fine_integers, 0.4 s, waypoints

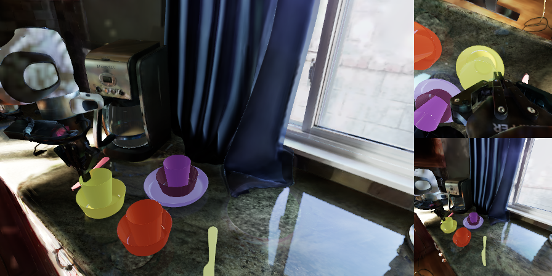R 398 166 88, 3 -10 -99, -32 94 -10, 3. Camera 193 -407 481, 68 57 -47, 64 -76 1
39846,16577,8812,-5166,30859,-1636,298

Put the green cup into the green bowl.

40066,16017,7921,-5362,30703,-2021,23
